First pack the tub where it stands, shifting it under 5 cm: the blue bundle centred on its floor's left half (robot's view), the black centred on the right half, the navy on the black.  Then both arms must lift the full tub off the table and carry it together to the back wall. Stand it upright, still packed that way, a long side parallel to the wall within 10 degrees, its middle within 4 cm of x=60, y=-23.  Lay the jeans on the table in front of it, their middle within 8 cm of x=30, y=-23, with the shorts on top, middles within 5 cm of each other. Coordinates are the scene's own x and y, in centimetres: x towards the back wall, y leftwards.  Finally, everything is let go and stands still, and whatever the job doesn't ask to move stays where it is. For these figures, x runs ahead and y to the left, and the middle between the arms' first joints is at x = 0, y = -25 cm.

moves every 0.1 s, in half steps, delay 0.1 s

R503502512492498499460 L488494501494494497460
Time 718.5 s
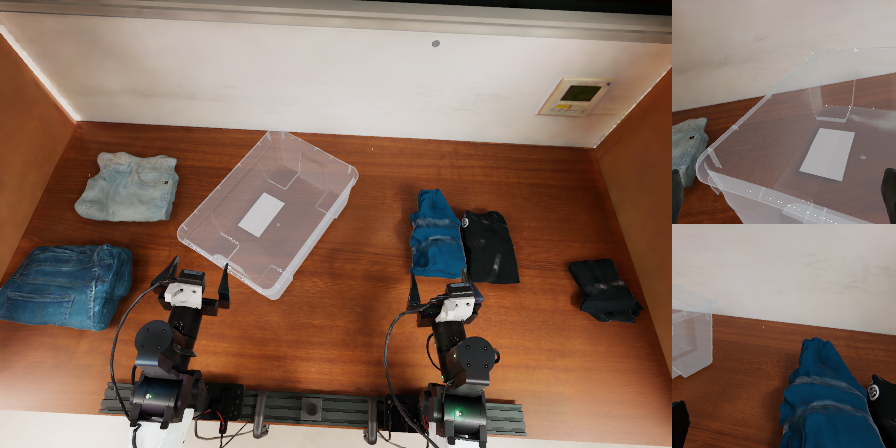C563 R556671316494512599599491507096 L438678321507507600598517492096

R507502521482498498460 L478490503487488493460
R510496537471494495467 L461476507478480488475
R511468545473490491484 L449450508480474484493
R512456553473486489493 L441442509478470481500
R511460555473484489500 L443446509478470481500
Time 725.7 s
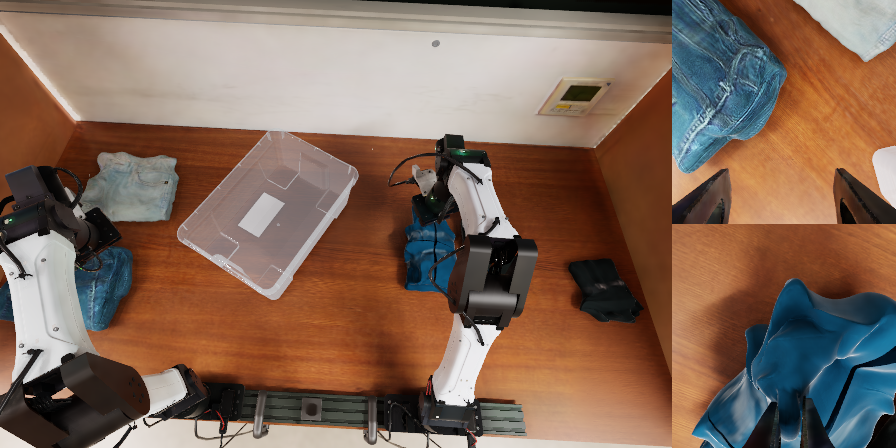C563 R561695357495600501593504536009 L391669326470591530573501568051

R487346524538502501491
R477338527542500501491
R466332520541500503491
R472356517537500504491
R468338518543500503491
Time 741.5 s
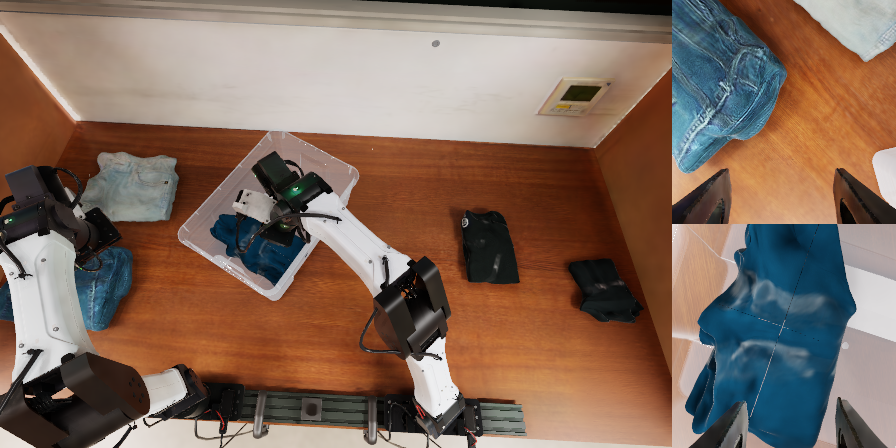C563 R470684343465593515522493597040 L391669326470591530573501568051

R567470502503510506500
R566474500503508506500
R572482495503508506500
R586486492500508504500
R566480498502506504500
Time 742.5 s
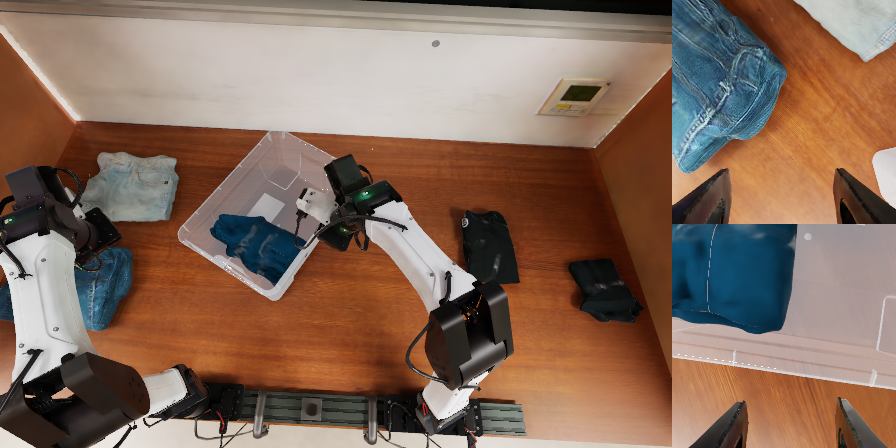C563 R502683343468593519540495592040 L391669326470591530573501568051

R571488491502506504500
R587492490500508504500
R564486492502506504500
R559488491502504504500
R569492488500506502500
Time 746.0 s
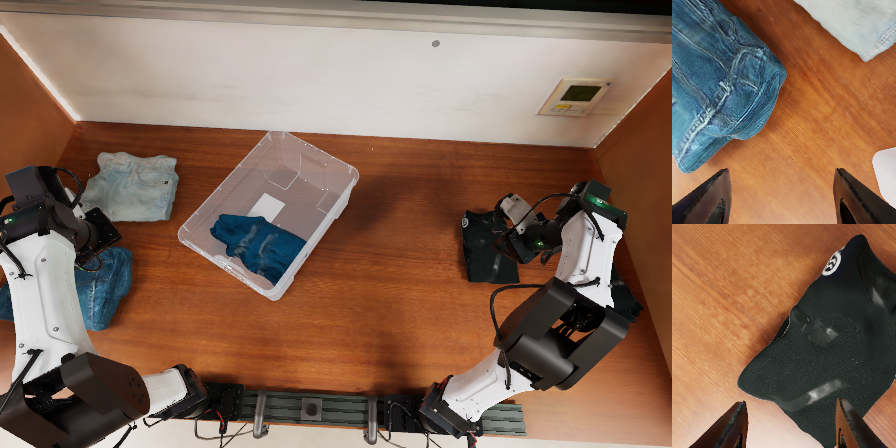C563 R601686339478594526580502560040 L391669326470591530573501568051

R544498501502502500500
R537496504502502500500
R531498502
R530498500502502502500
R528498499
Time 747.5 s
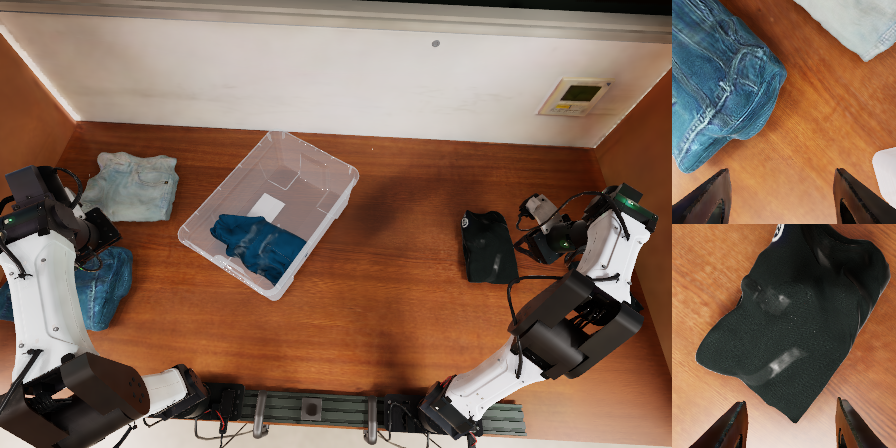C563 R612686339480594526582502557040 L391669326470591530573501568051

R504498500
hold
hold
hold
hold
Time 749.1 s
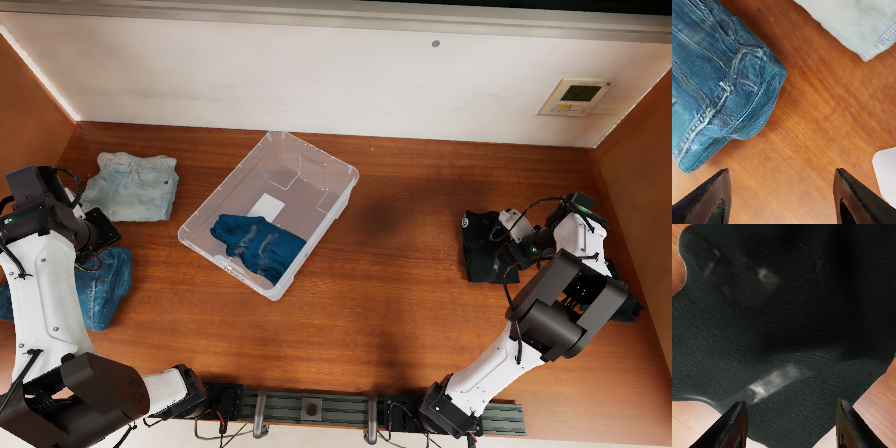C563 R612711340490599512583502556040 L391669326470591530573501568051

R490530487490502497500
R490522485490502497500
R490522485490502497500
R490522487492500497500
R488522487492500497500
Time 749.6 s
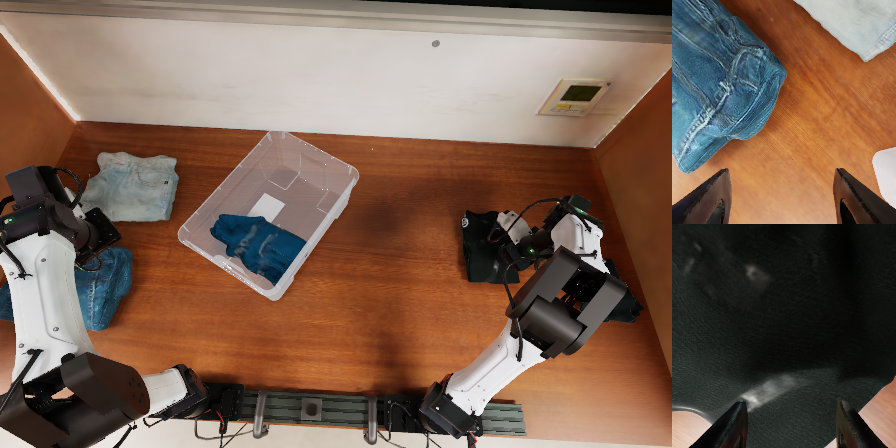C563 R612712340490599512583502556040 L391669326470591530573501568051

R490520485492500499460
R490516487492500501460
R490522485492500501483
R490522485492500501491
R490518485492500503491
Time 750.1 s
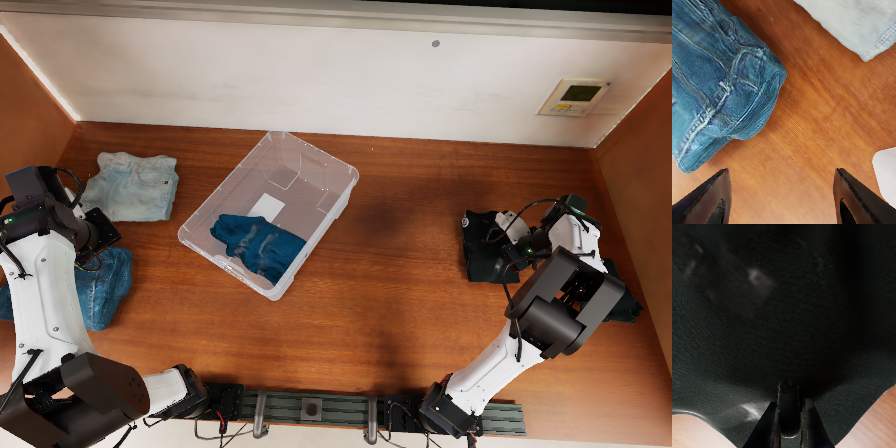C563 R612712340492599512583500556009 L391669326470591530573501568051

R490514487492500503491
R493514489492500503491
R493514489494502503491
R495488493494500503491
R495464495494500503491
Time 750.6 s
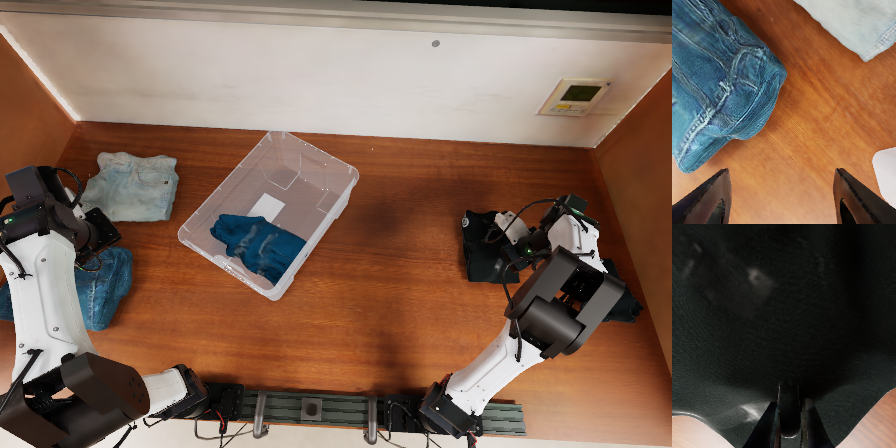C563 R612712340492599512583500556009 L391669326470591530573501568051

R498426498
R510392515
R509358527509500491491
R500338530513500488491
R478332537517500488491
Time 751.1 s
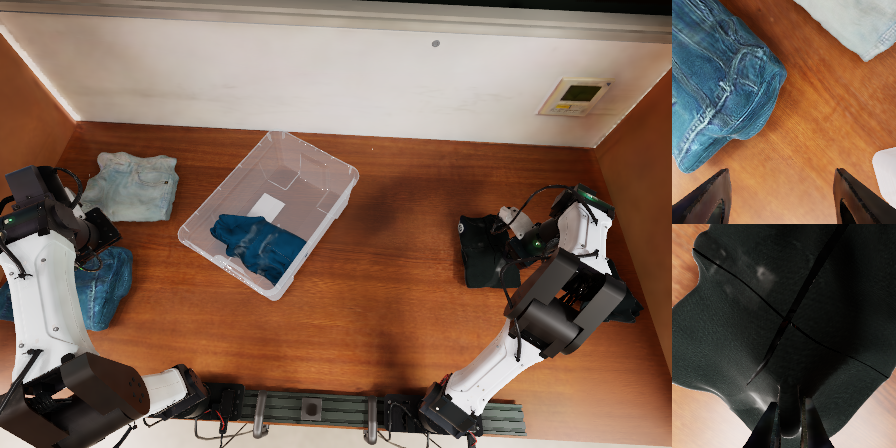C563 R608698337485599500582512555009 L391669326470591530573501568051

R460328539521502487491
R472364534523502487491
R478376531525504487491
R476384521521504489491
R484400518521504491491
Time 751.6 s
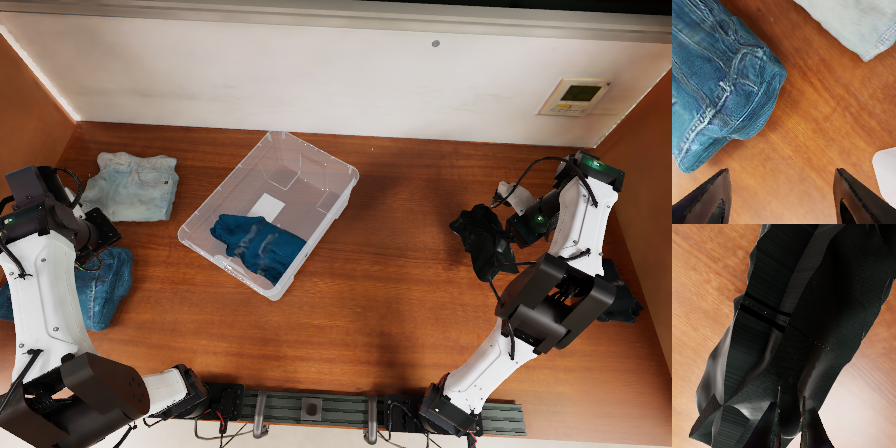C563 R601682340487599499582511556009 L391669326470591530573501568051

R494418519523502491491
R501434510519502492491
R501436508519502492491
R501436510519502492491
R501436510519502492491
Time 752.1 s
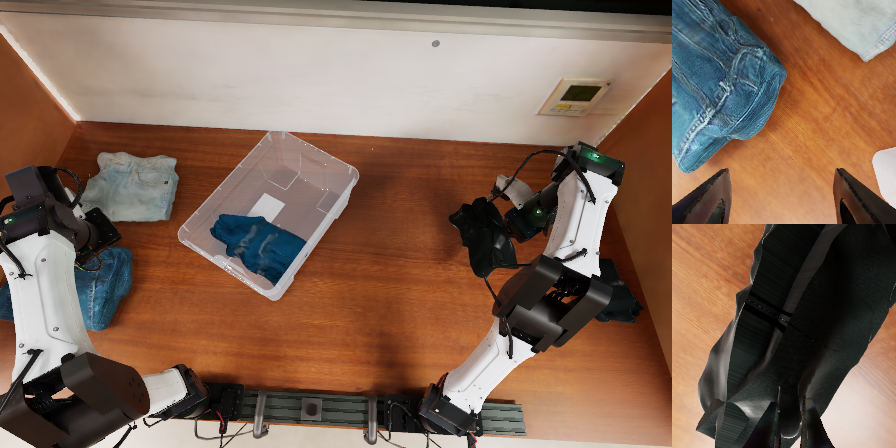C563 R600679341488599501583509555009 L391669326470591530573501568051

R501440508517500494491
R498458504514500496491
R498482504508500499491
hold
R496508500
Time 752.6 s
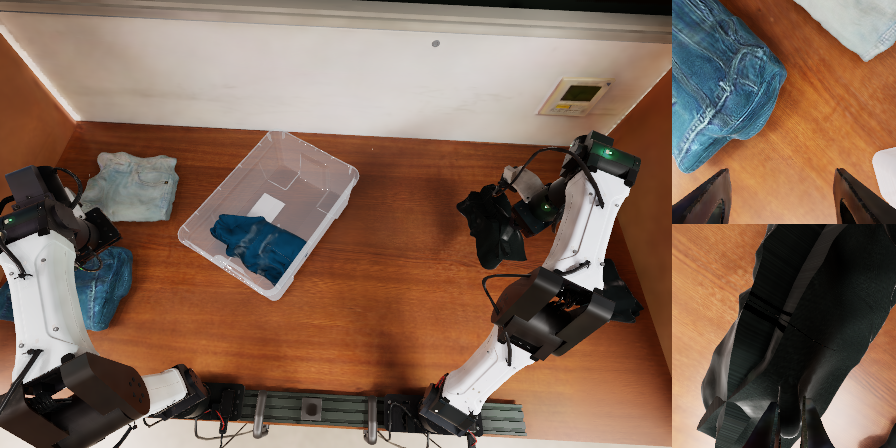C563 R600671342493599508583501555009 L391669326470591530573501568051

R496508500
R498508500
R498508500
R500508498
R500508498
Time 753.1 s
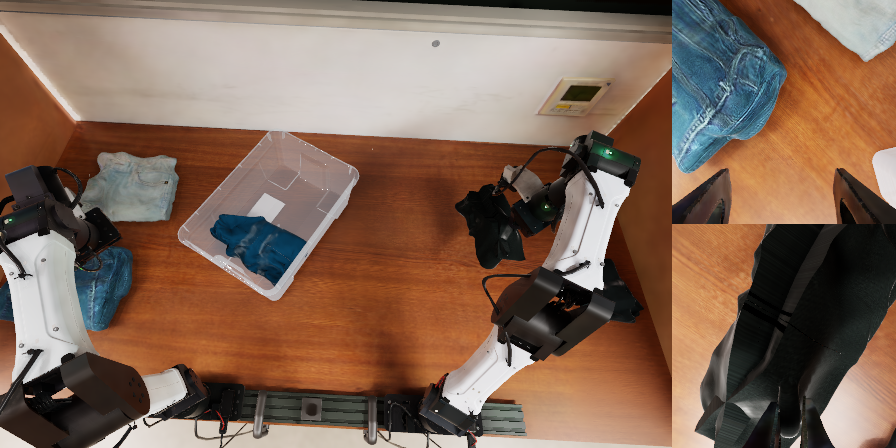C563 R600671342492599509583502555009 L391669326470591530573501568051

R500508498
R500506498
R502506500
R502504500
hold
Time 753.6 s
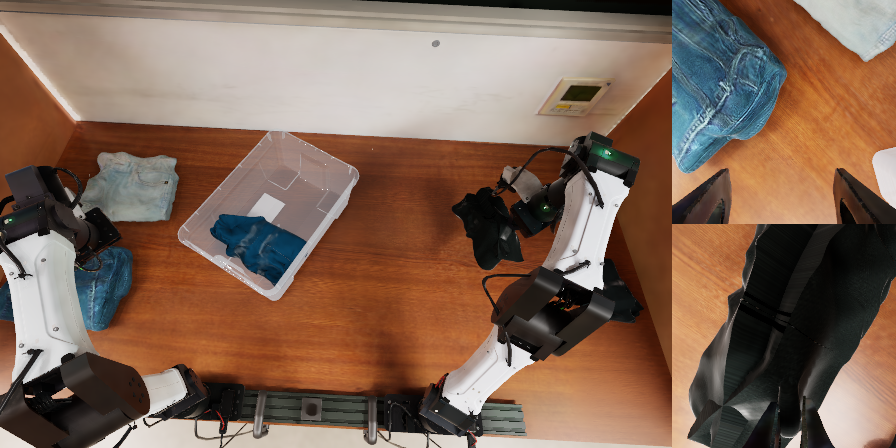C563 R599671342491599508583503555009 L391669326470591530573501568051

hold
hold
hold
hold
hold
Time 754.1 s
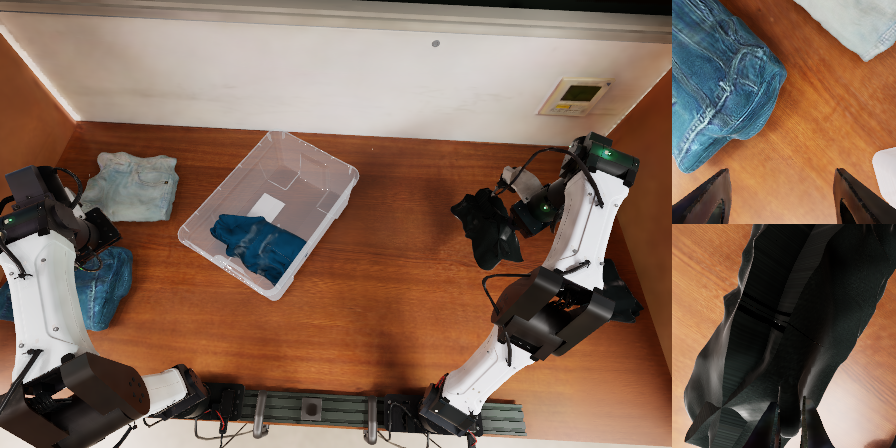C563 R599671342491599508583503555009 L391669326470591530573501568051

hold
hold
hold
hold
hold
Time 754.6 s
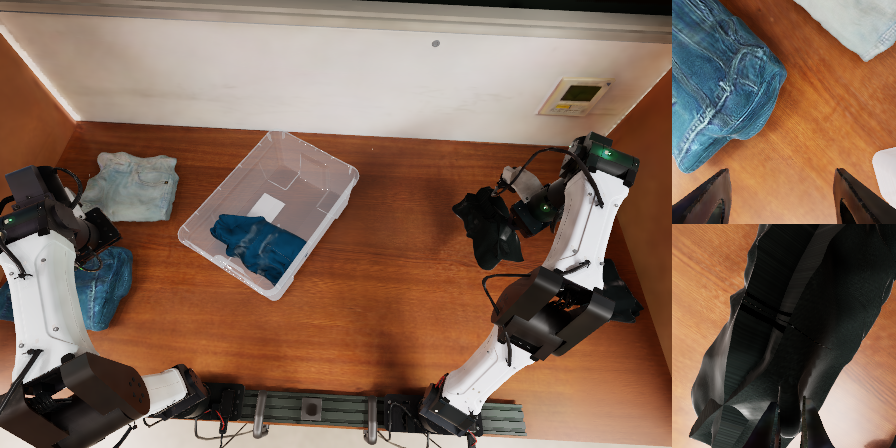C563 R599671342491599508583503555009 L391669326470591530573501568051

hold
hold
hold
hold
hold
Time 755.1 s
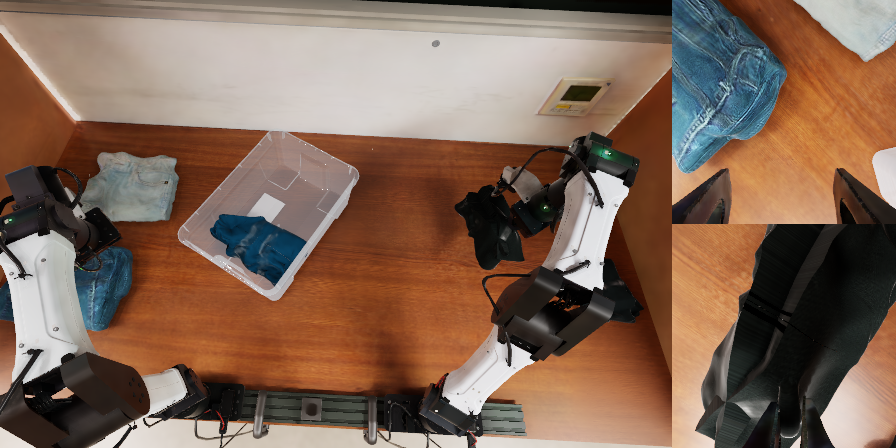C563 R599671342491599508583503555009 L391669326470591530573501568051

hold
hold
hold
hold
hold
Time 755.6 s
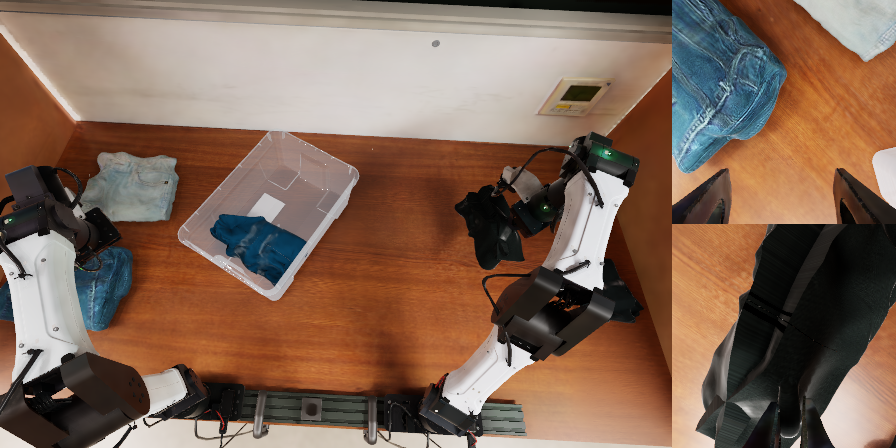C563 R599671342491599508583503555009 L391669326470591530573501568050

hold
hold
hold
hold
hold
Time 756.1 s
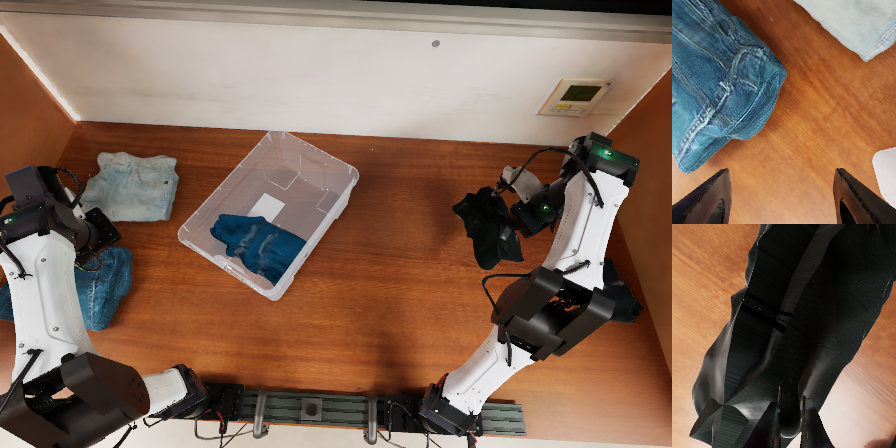C563 R599671342491599508583503555009 L391669326470591530573501568050

hold
hold
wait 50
R473490507504494500491
R447478512508488499491
R424466517514482498491
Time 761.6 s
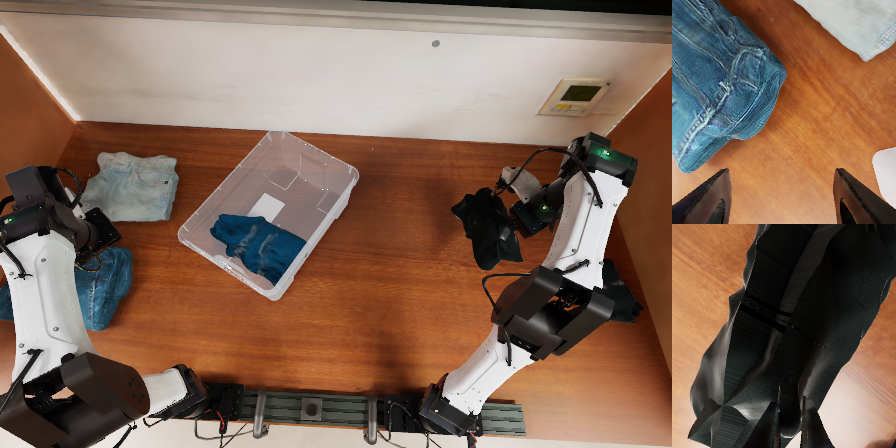C563 R597673343490599507582504557009 L391669326470591530573501568050

R414448518520482498491
R411432515524482497491
R433438510522488497491
R433442510520488500491
R429446511520488500491
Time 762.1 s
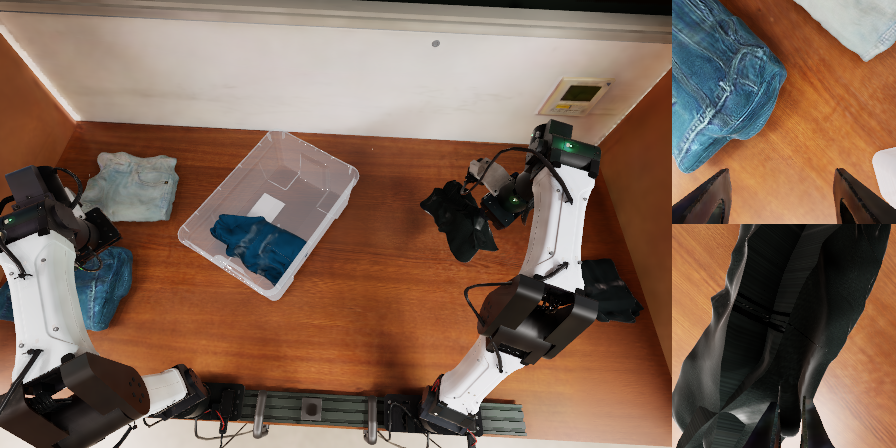C563 R582668347491599514574498567009 L391669326470591530573501568050

R417442514522484499491
R432446508520488500491
R432444506520488502491
R426446507520488502491
R413442510522484501491
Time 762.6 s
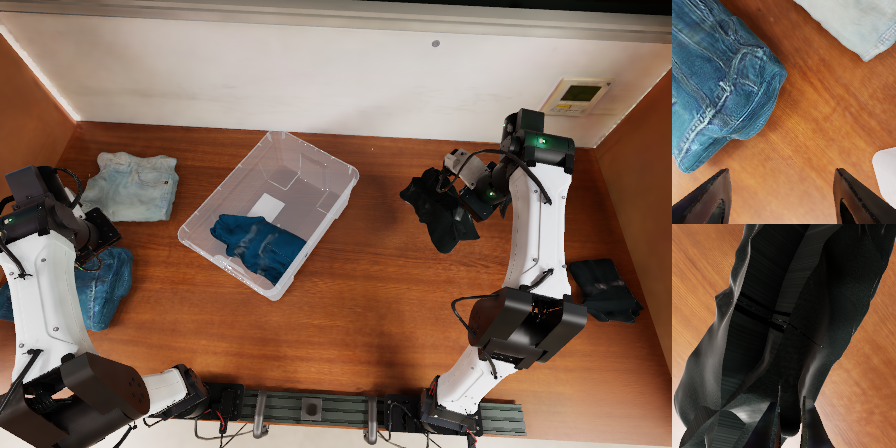C563 R569663351490597520566491575009 L391669326470591530573501568050

R432448506520488502491
R434448506520490502491
R430446508520488502491
R415444510522484501491
R434446508522490499491
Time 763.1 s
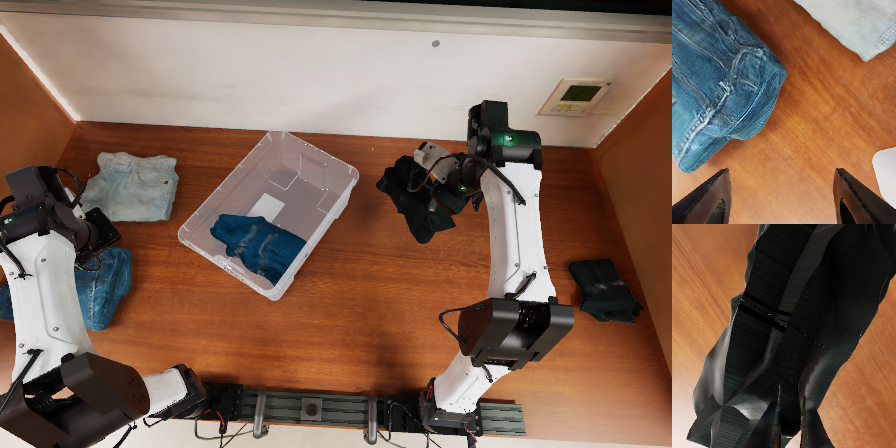C563 R553660354487596525556486581009 L391669326470591530573501568050

R437442510524490499491
R435438512526490499491
R423436513528486499491
R441438511526490499491
R441438513526490499491
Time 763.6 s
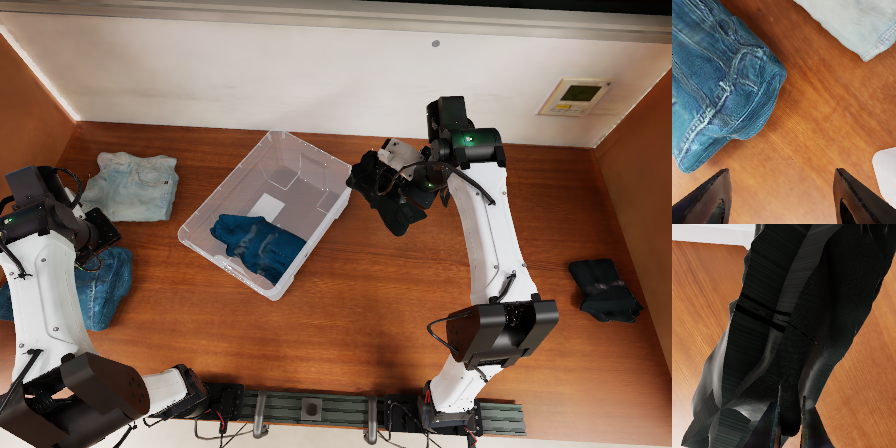C563 R538658356484594530547480586009 L391669326470591530573501568050

R437438516528490501491
R422440519528486501491
R441446513524490501491
R442450517522492499491
R436458522522492499491
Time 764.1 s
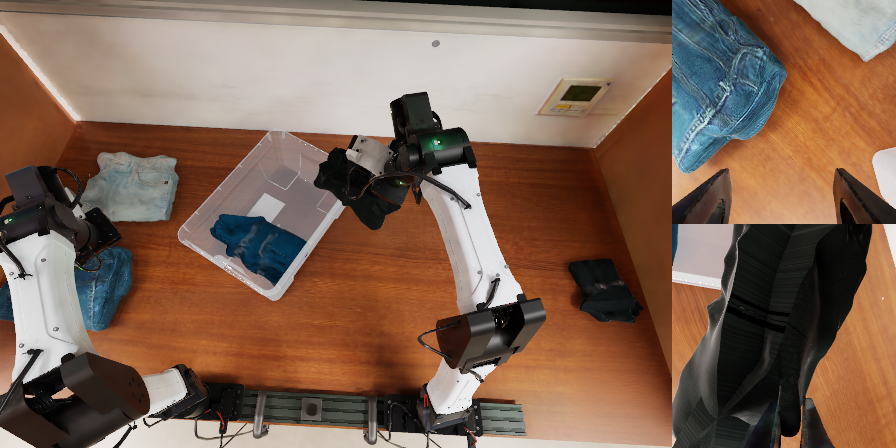C563 R525654359481591538538471588009 L391669326470591530573501568050

R421462528524488499491
R438472522518490500491
R440476521518490500491
R435472526520490500491
R419468528524486499491
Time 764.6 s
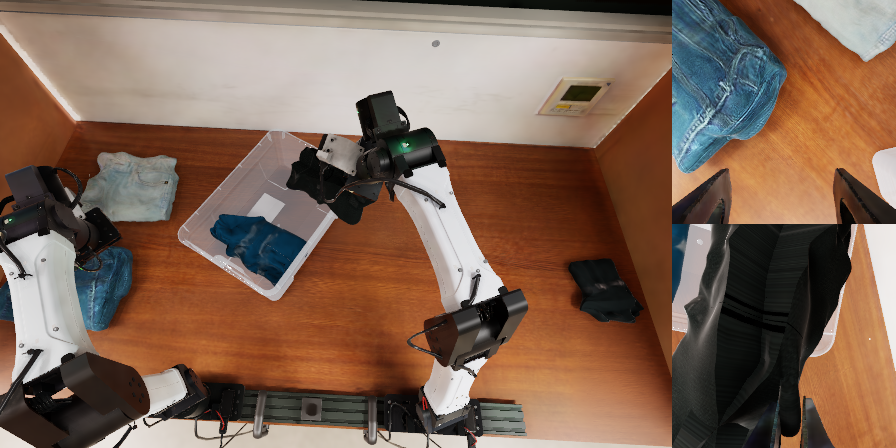C563 R510653362477587544528463589009 L391669326470591530573501568050

R436470522520490500491
R440470521520490500491
R434468524522488499491
R419466528524484499491
R436468520520486500491
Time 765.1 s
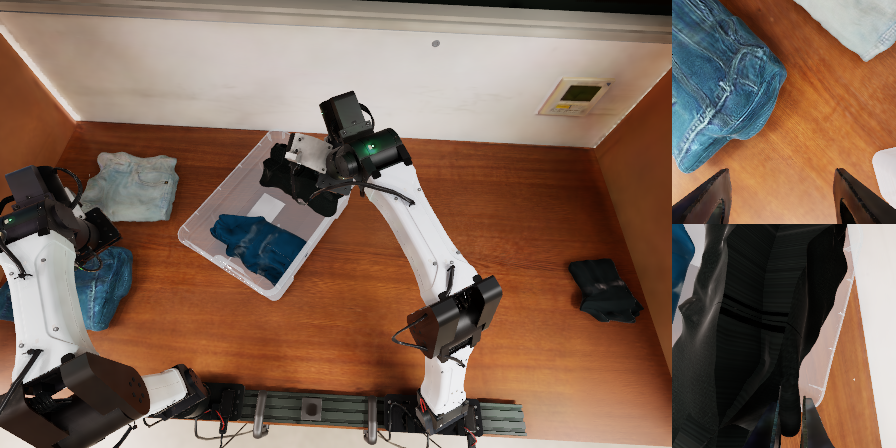C563 R494653366473584548519456588009 L391669326470591530573501568050

R438478520518488498491
R436482524518488498491
R420488526520484498491
R440488517516488498491
R463510510505492495491
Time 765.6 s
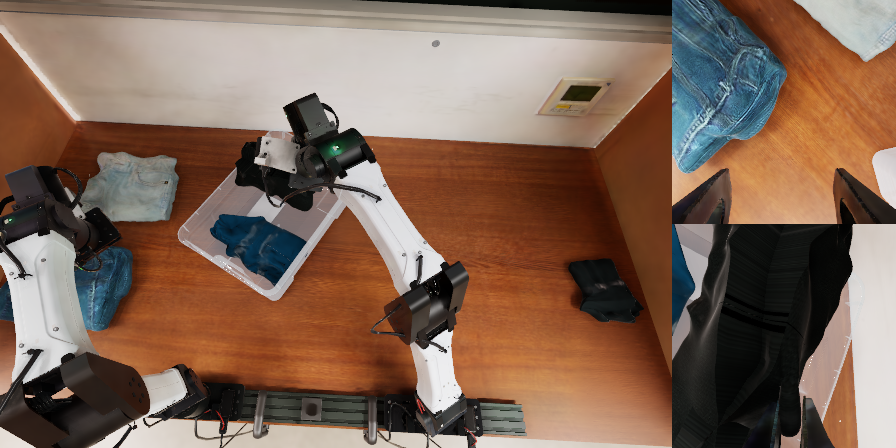C563 R482657368470582549509452587009 L391669326470591530573501568050

R479524509499496492491
R483542506495496489491
R485530506499496490491
R488534501497498490491
R496536500495500491491
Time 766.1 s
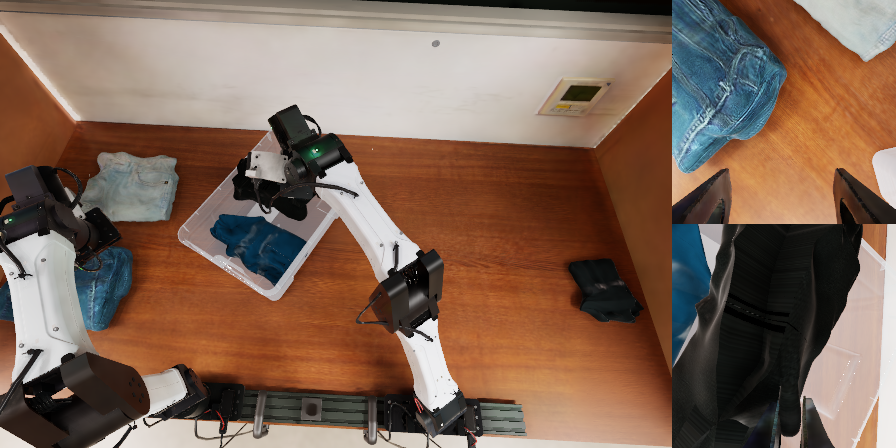C563 R478669369474587541503458591009 L391669326470591530573501568050

R498550498491500489491
R498542500493500491491
R498550500491500489491
R498554500491500489491
R496548502493500491491
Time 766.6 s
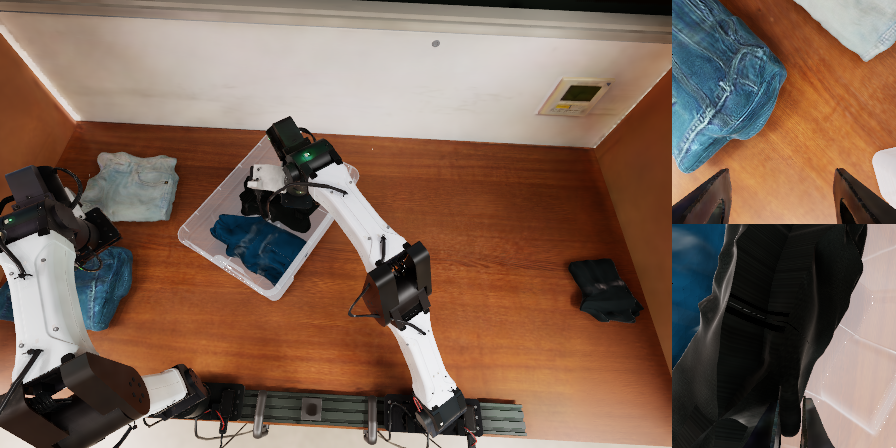C563 R479683367482593531499469595009 L391669326470591530573501568050

R495552505493500491491
R497556504493500491491
R495538507497500494491
R503526522
R513520539508500497491
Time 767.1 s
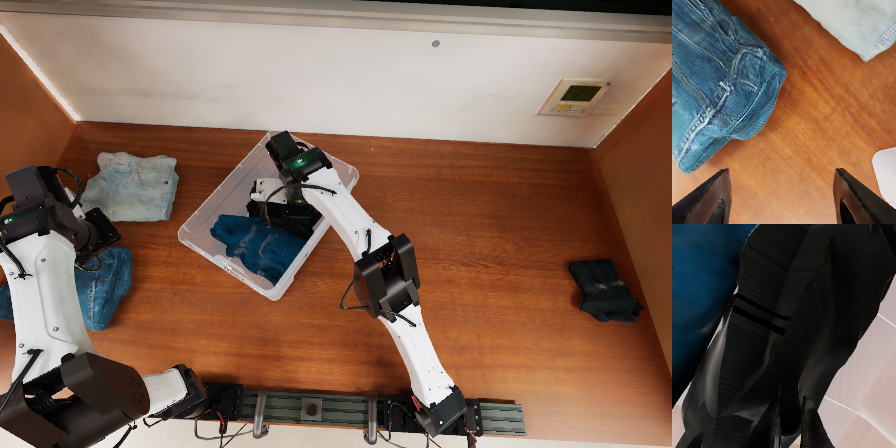C563 R479695367486596523498476597009 L391669326470591530573501568050

R523524554510500499491
R534524562512500499491
R544522567512502497491
R546528563511502495491
R532528545507500495491
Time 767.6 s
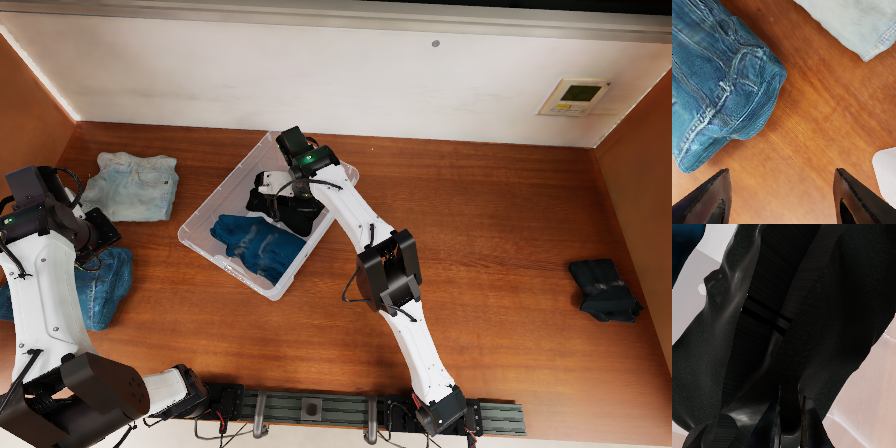C563 R483698377484594530499469595009 L391669326470591530573501568050

R526530533505500493491
R524530529503500494491
R521526528503498494491
R517518528505498495491
R511500527508498497491
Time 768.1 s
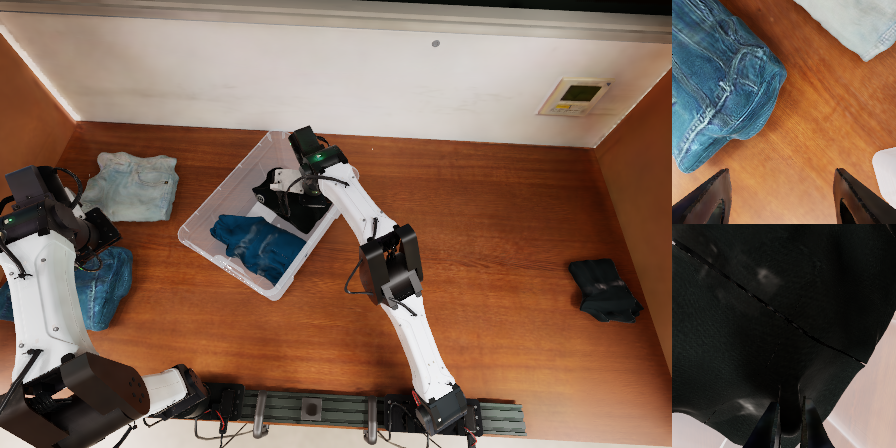C563 R487705381487594530498469595009 L391669326470591530573501568050

R509492521508500499491
R506498517
R506506513504502498491
R509516507
R509520505498502496491
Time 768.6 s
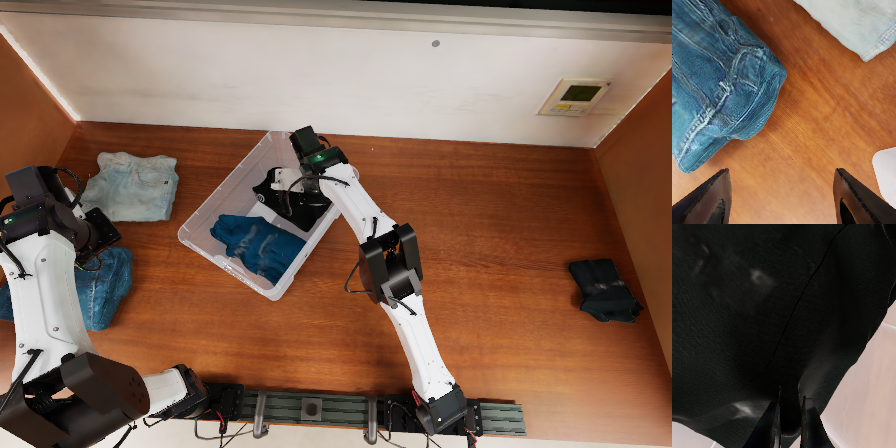C563 R487704383486594532497467594009 L391669326470591530573501568050

R509518505
R509516505
R507510505
R507504505
R507504505
